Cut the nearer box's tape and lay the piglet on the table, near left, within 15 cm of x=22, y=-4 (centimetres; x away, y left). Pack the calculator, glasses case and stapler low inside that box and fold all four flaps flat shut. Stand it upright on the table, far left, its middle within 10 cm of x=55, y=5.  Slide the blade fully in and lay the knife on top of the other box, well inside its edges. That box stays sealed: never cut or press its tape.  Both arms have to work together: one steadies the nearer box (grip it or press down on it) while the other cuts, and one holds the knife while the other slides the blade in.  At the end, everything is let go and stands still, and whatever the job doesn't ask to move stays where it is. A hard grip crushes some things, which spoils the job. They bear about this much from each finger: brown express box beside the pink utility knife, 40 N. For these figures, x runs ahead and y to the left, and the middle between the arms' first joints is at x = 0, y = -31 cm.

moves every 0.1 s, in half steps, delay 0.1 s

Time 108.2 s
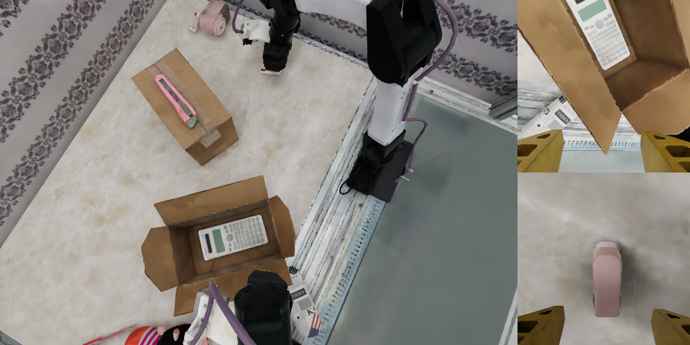C578 R506675370484599504512498599056 L498626223491594532525471592048

R489562506498496505500 L538534435496530518508
R492562502497496504500 L533532446497526515500
R496566497494496501500 L529536453499526514507
R497568495493496499500 L530548455498526513507
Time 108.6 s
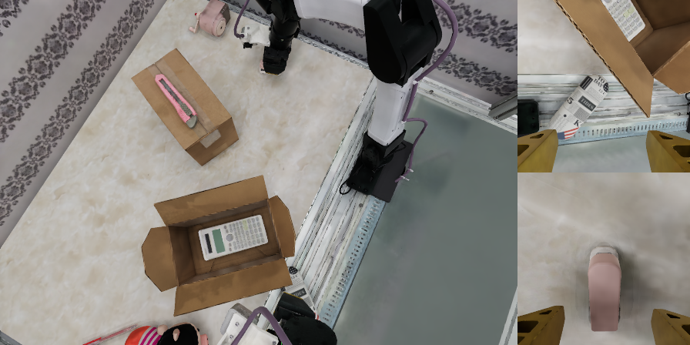C578 R506678371483598505512497599056 L505631214491594532543475587057

R497568495493496499500 L531552456497526511500
R500562491492496497500 L531554461498526510508
R500554491492496497500 L529558469499526512508
R500548491493496499500 L529558473499524512500
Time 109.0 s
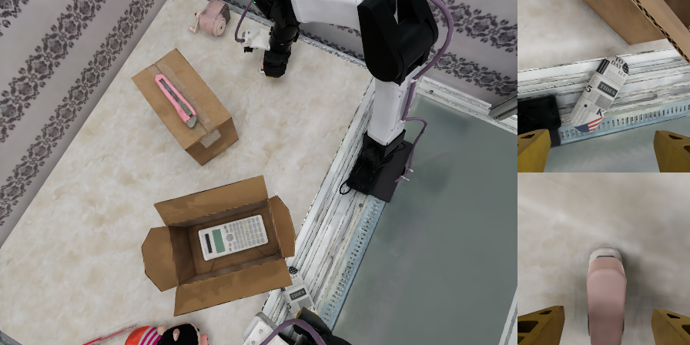C578 R506682370483598505512497599056 L511639205492596528560482578068

R500546491493496499474 L529562482501526511507
R500546491492496497474 L529566487503526510507
R498542492493496499487 L525560491504522507500
R498542492493496499469 L528564501504526507506
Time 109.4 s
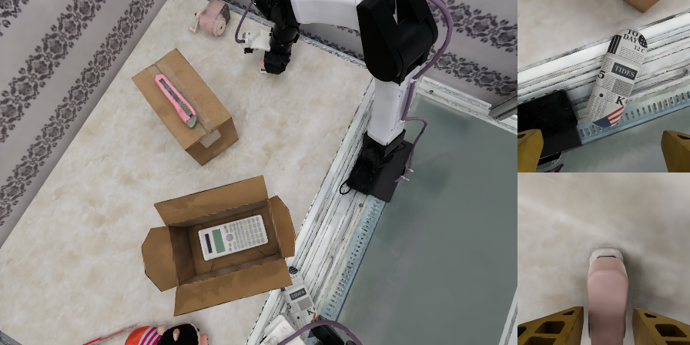C578 R506683370483598505512497599031 L516650199491597523574491567076

R499542494493496499469 L531568511503530505506
R501536493493496499479 L527560513503528505500
R502536490492496497479 L524564528498532505500
R503538489492496497479 L525570539494538506500
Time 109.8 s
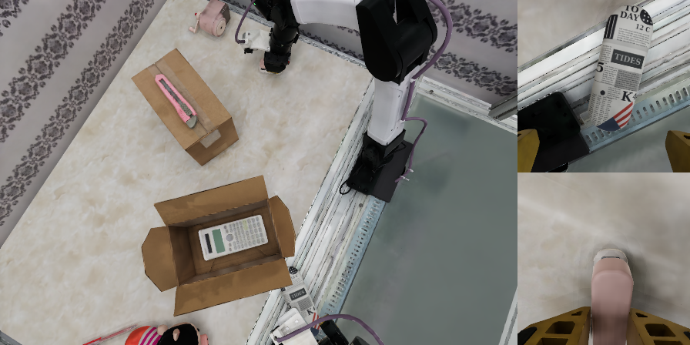C578 R506683370483598505512497599021 L519659198491597522583495556081

R503538489492496497490 L520566534493536504500
R508526485488496495490 L516550526494526501500
R511516478486496494490 L512532519498518496500
R512486476485496492490 L508520511499510498500
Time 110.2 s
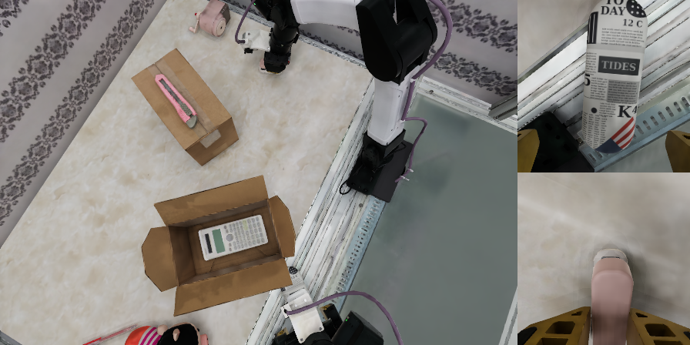C578 R506683370483598505512497599021 L521668202490598518590501544081

R513456473483496493490 L504518503
R510456477486496494490 L504516498
R503440467487496500490 L503514496
R500430453488494502490 L503514496
